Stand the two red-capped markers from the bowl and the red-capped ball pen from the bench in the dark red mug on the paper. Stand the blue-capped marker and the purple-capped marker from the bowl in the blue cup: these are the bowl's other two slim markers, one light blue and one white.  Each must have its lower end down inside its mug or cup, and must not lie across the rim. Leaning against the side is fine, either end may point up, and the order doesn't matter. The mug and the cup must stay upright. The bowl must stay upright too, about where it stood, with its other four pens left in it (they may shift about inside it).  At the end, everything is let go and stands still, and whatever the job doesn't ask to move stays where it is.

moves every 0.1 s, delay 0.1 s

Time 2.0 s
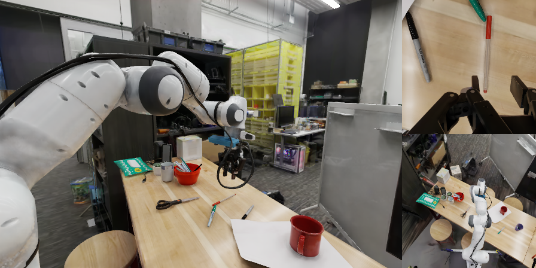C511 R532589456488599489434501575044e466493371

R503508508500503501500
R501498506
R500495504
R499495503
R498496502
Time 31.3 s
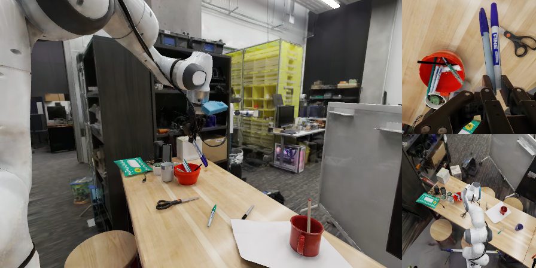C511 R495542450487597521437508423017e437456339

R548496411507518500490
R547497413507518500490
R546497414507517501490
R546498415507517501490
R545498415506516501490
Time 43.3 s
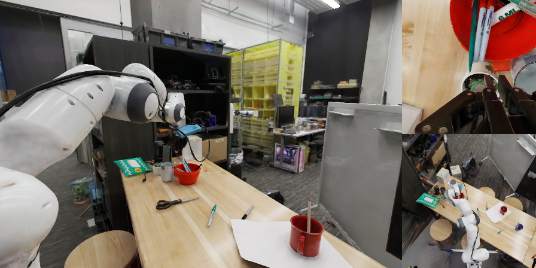C511 R470577515501598520428514432014e445496386

R504492504
R502492502
R501495500
hold
R499501498
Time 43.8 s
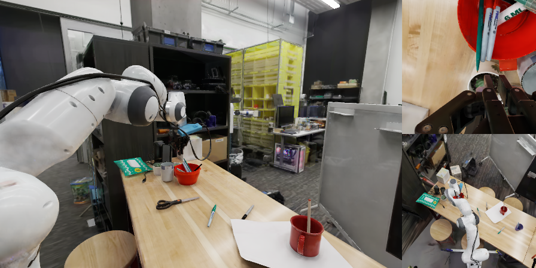C511 R472575517502598521427516434014e444498386

R499501498
R499501498
R499501498
R499501498
R499501498
R499501498
R499501498
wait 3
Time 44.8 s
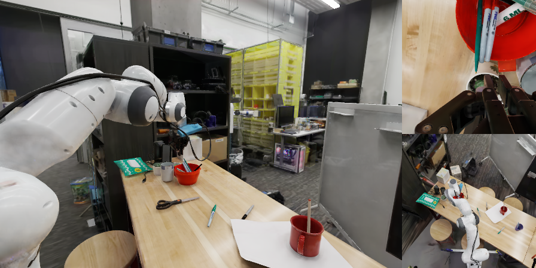C511 R472576516502598520427515433014e444498387

R500498500
R500498500
R502501501500498498495
R504504502500496496495
R505512503499495493489
R505520503498493492493
R504524504499494493494
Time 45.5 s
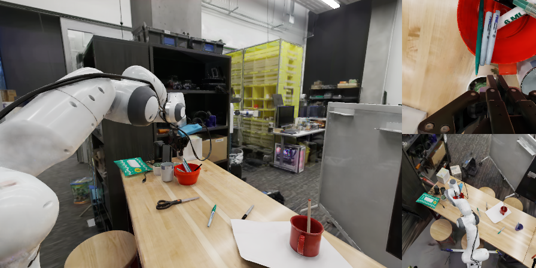C511 R473577516505598519429517432001e444498387

R503525506500495495500
R502523506501496498500
R501520505500497499500
R501514506501497499499
R502509507501497499499
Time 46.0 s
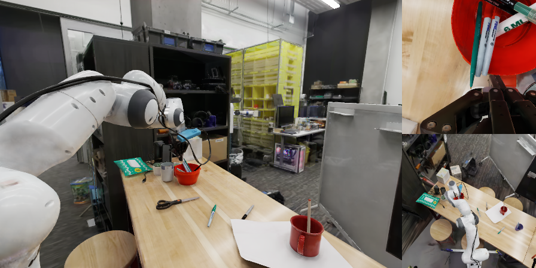C511 R472584515506598516431516430001e444500388

R502505507502497499499
R502504508502497499499
R502504508502497499499
R502504507502497499499
R502504507
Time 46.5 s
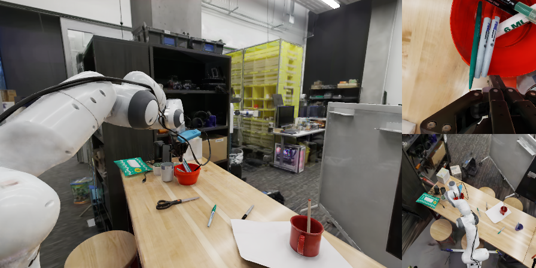C511 R472585515506598517432517429001e444501388

R502503505
R501502504
R501500504
R500498503
R500498502
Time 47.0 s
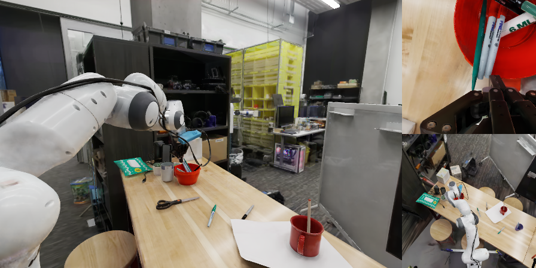C511 R472586516507598518433518428001e444501388

hold
hold
hold
hold
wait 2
R501500500499501500514
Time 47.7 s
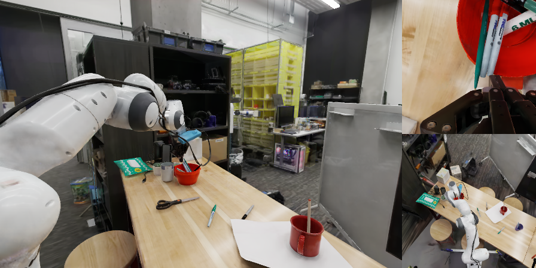C511 R473586517507598519433518428001e444502389

R503501500499501500509
R504501501499501500517
R504501501499501500509
R504501501499500500514
R504501501499500500506
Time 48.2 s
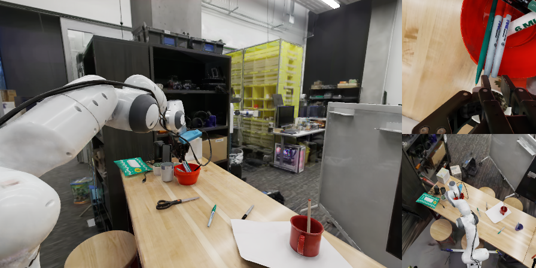C511 R474586518507598519432519429024e444503389

R505502498499500500505
R506503495
R505503494
R505504493
R505505492
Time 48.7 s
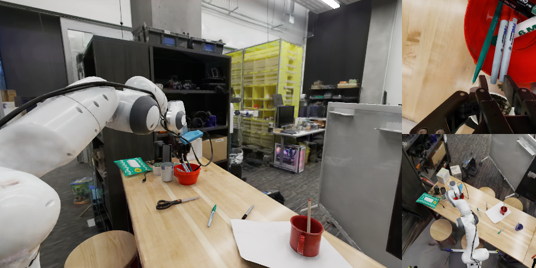C511 R476586517508598519432519429026e444504389

R505505492
R505508492
R504510492
R503510493
R502510493
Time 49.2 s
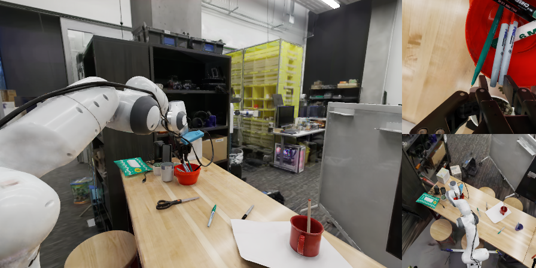C511 R477587517508598518432519429026e445504389

R502509493
R502509493
R501506495
R501503496
R500501497
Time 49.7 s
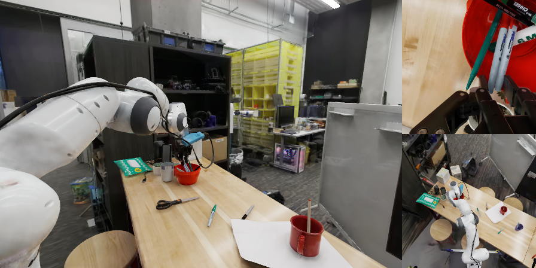C511 R477589516508598518432518429026e445504389

R499499497
R498499496
R498499496
R498499496
R498499497
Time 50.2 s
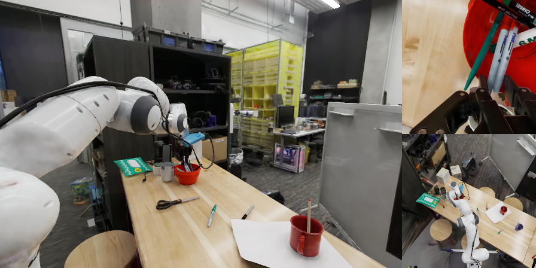C511 R478589516508598518432519429026e445504389

R498499498
R498499500
hold
hold
hold
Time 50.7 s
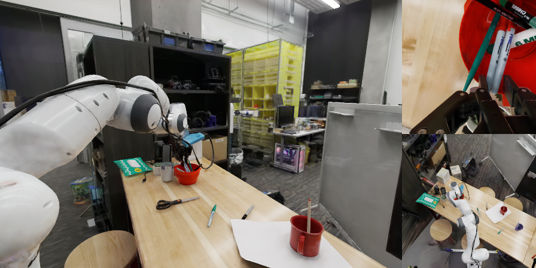C511 R477589515507598518433518428026e446502388

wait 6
R499499499
R497499497
R495500495
R493500493
R494500494
R496500495
R498500496
R499500497
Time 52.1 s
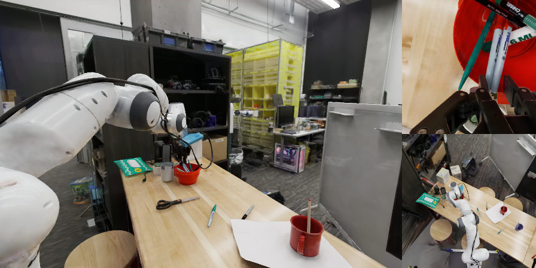C511 R475589514507598518433518428026e445501388

R499500498
R500500498
hold
R502500499
hold
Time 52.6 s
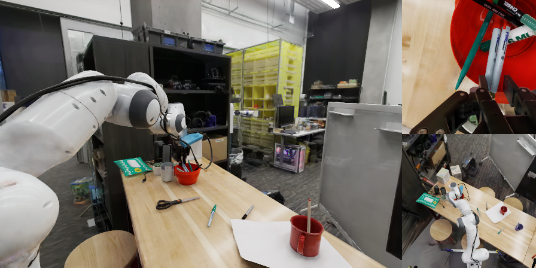C511 R475589513507598518433518428026e445500387

hold
hold
hold
hold
R501501499499504501500
R503502498499508503500
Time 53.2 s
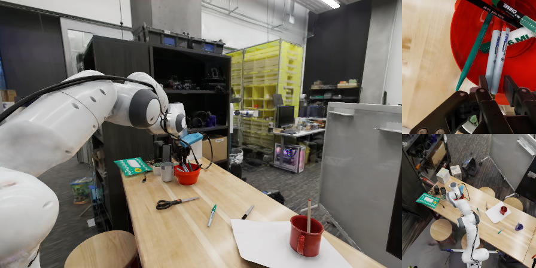C511 R475589513507598518432518429026e445500387

R505503495498513504500
R507505493497516505500
R505505494497513505500
R502507495497509505500
R499509497497506505500
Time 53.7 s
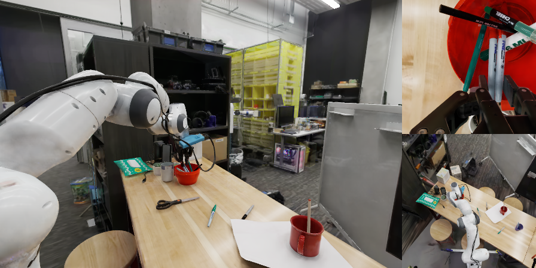C511 R478590512508598517422516440026e446500387

R498509498497504504500
R497511499498504504500
R498513499498503504500
R497511500498502504500
R497509501498501504500
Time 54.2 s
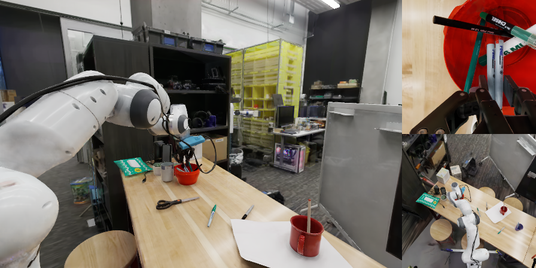C511 R479592510507599515419515443026e446500387

R497507501499501503500
R497505502499501503500
R497505502499501503500
R497505502499501503500
R498504502
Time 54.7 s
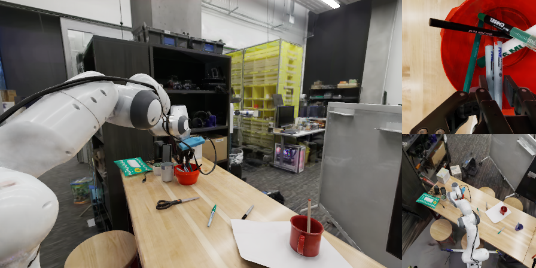C511 R478593510506599515418513444026e446501387

R498503503
R499501503
R499500503
R500500503
R500499501
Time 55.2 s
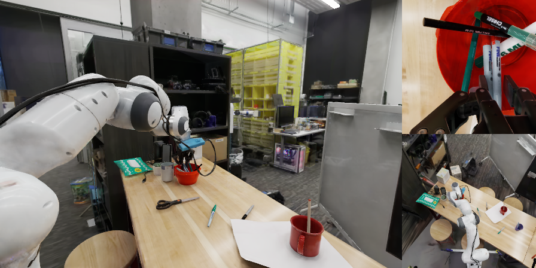C511 R477594511505599514417512445026e446502388

hold
hold
hold
hold
hold
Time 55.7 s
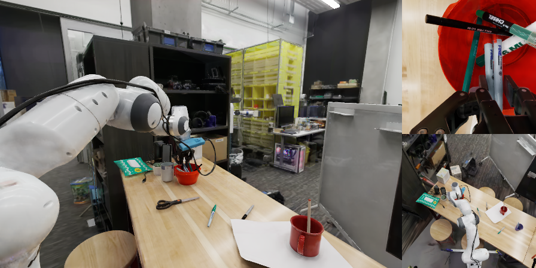C511 R478594511505599514418512444026e446503388

R500500499500500500474
R500500499500500500474
R500500499500500500476
R500500499500500500481
R500500499500500500482
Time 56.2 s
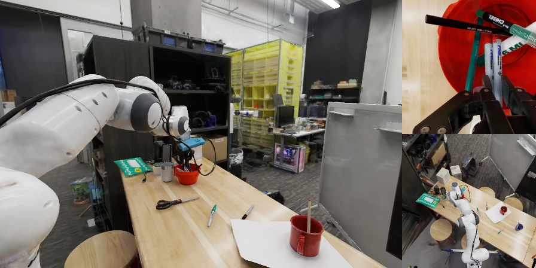C511 R478594511505599514418512444018e446503388

R500500499500500500482
R500496499502500502490
R500493499505500504490
R500490500506500505490
R499488500508500506490
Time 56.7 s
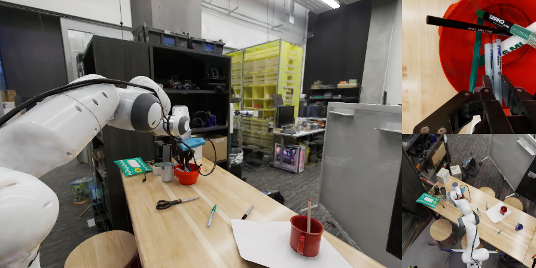C511 R478593511503599516418511444018e447502388

R495486501507500505490
R492485502505499503490
R488479505504499502490
R486474508503499501490
R485465509
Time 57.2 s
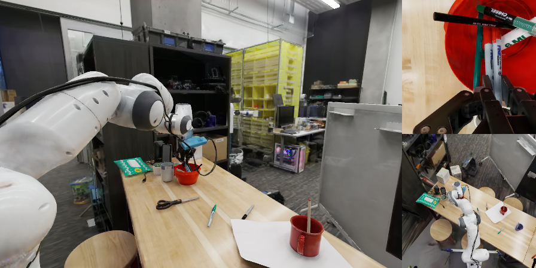C511 R477588514499598521417511445018e448499386

R487458509
R489447503
R492438499
R494438495
R495441493
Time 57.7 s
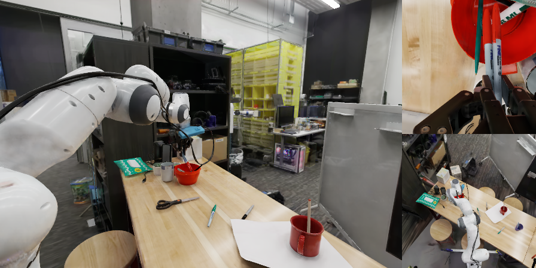C511 R474571515499597522418512444018e446496385

R496456494
R496469495
R496484496
R497493498
R497497498
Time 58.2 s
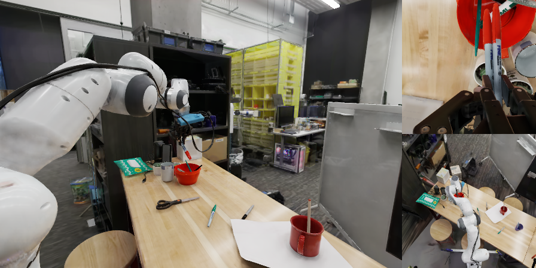C511 R474560514499598522418512444018e445491383

R497497499
R497497499
R497497499
R498497499
R499497499
R500497499
R501497499
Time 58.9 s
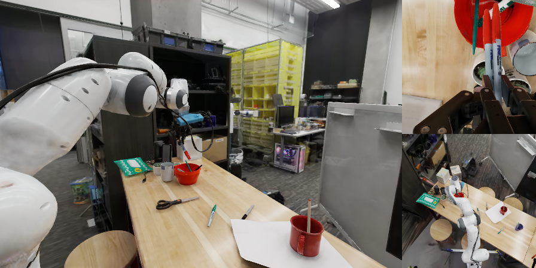C511 R473560514498597522418511444018e445491383

R501498499
hold
hold
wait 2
R506498494500502500490
R511496488501503500490
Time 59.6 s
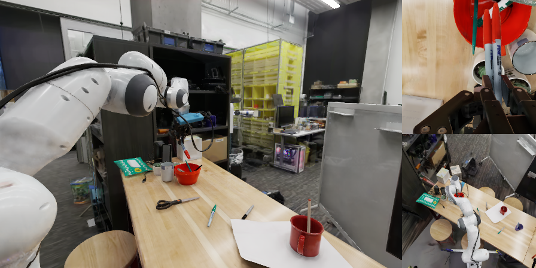C511 R473559514498597522417511445018e446489381

R526489472502507500490
R537483457503510501490
R547479443505513502490
R552478432506515503490
R554482425507517503490
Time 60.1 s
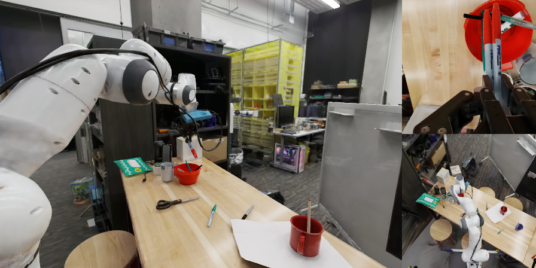C511 R489553502499597525411511456018e448481372

R553486422507517502490
R552491421507518502490
R551494421508517501490
R552496422508517501490
R554496422508516500490
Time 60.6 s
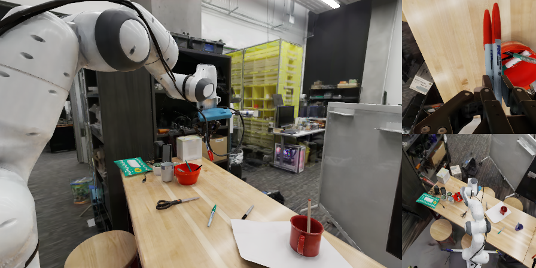C511 R511548475502595531402508480018e449466355

R555496423508516500490
R556496424508516500490
R556496425508515500490
R557496426508515499490
R557496427508515499490
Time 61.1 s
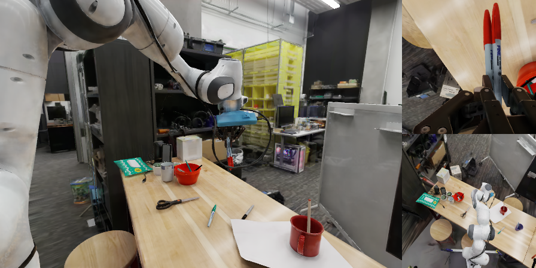C511 R536547444507593537400505505018e447459341

R557497428507514499490
R557497429507514498490
R558497430507514498490
R559498430507514498490
R559499430507513498490
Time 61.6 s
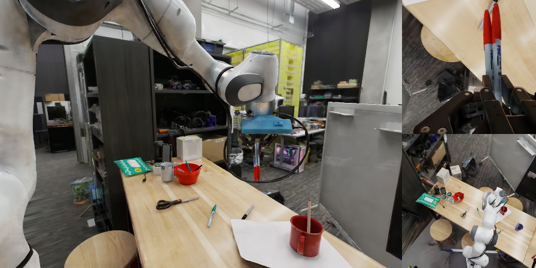C511 R555546419511591540403502524018e448458335

R558504432507513498490
R557509434506512498490
R549518446505510498490
R543526457504508498490
R534525475503505498490
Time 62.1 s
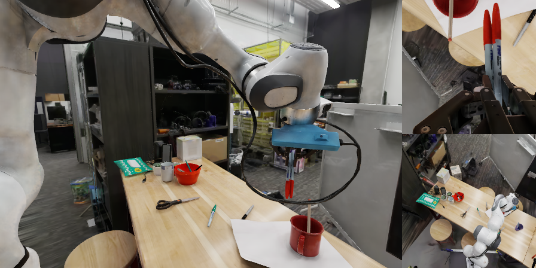C511 R572549393517589543408498540018e452459331

R528522486502503497490
R522513496502501496490
R519506500502500495490
R518501501502499495490
R517499501501499495490
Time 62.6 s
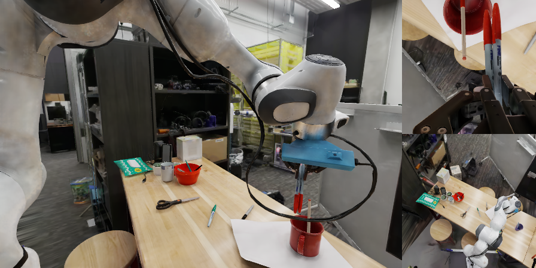C511 R575555390517589543409496542018e456460331

R516500500501499495490
R516501500501499495490
R514502500501500496490
R510502500
R506501500
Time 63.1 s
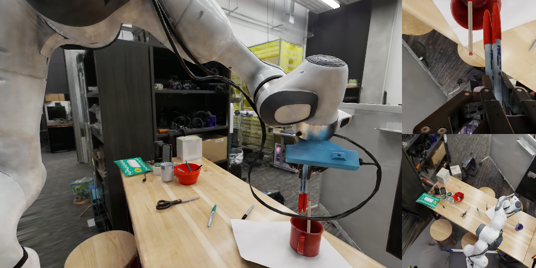C511 R578555390520587544409500542018e457461331

R502500501
hold
R498499501
R498499501
R498499500
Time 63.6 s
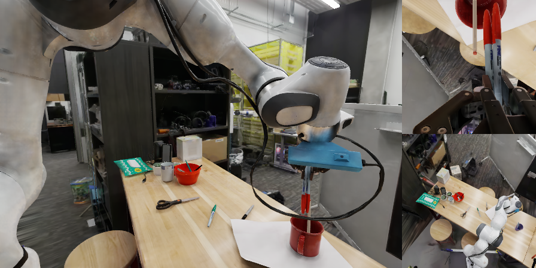C511 R579555390520587544409500542018e458461331

R498499499
R498499499
R498499499
R498499499
R498499499
R498504502502500500490
R499509504503500499490
R499522506505500498490
R499536507506499497490
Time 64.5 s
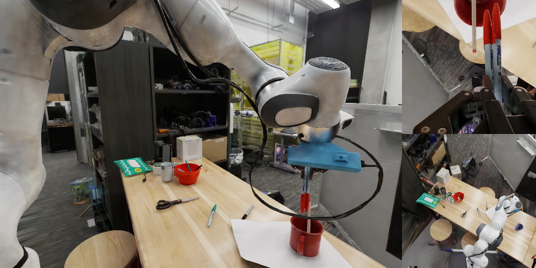C511 R579555391521586547409499542018e458462332

R498548505505499497490
R498554501503499498490
R498552497
R498548495
R498538496
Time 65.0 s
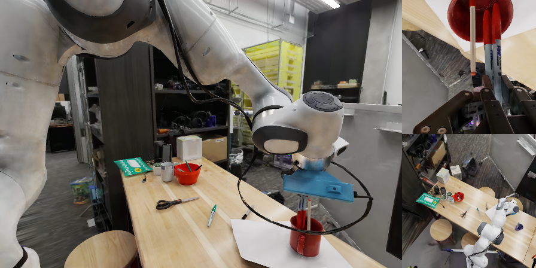C511 R579573391523583551409500542018e463465333

R498530497
R499522499
R499517500
R499511501
R499507501
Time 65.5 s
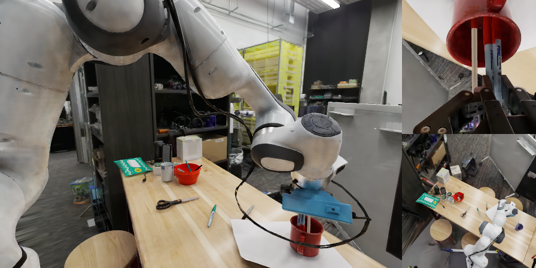C511 R578581390523583550409500542018e467468334

R499504501
R499502501
R499502500
R499502500
hold
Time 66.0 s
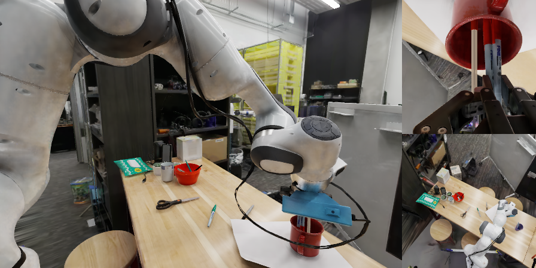C511 R578582390523583551409500542018e468469333

hold
hold
R500500500500500500520
R500499500500500500520
R500499500500500500520
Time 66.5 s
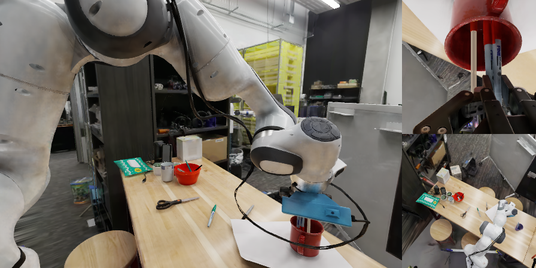C511 R578582391523583551409500542029e468469333

R500499500500500500513
R499493498
R498487496
R496471492
R493455488
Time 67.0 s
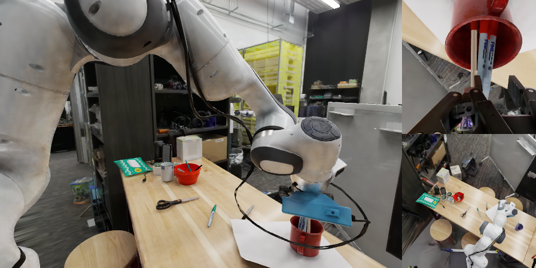C511 R579581390524582551409500542038e466467332

R485441484499500501520
R475434480499500503520
R468439480499500504540
R464447481499500504531
R466464484498500505530
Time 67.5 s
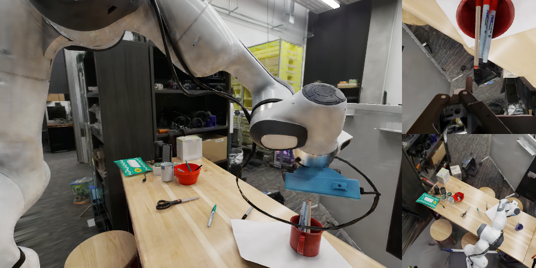C511 R576558386527581552409503542071e456460329

R471477487498500505521
R477489490498500505513
R483496492498500505500
R487499493498501505500
R489499494498501505500
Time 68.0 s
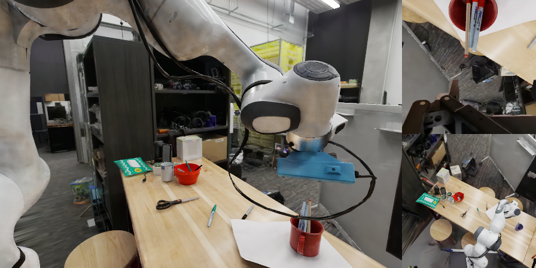C511 R572555385526581552409503541088e449457327

R490498494499501505500
R491497494499500505500
R492497495499500504500
R494497497
R496498500
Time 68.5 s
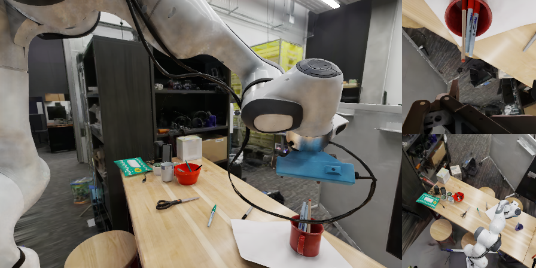C511 R570554383523583551409500542088e449457327

R498500501
R499501502
hold
hold
hold
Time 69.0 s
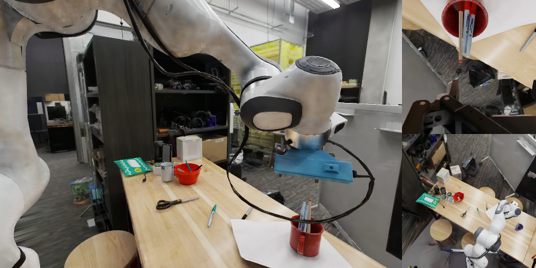C511 R569554383523583551409499541088e448456327

R502500500
R502500500
R502500500
R502500500
hold
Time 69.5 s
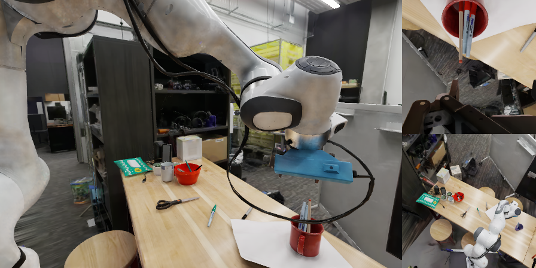C511 R569554383523583551409499542088e448456327

hold
hold
hold
hold
hold
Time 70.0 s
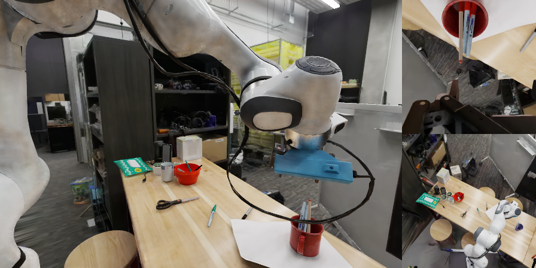C511 R569554383523583551409499542088e448456327

hold
hold
hold
hold
hold
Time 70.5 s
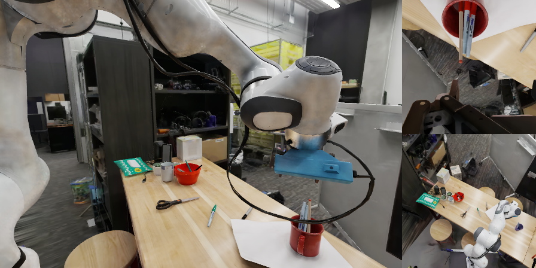C511 R569554383523583551409499542088e448456327

done
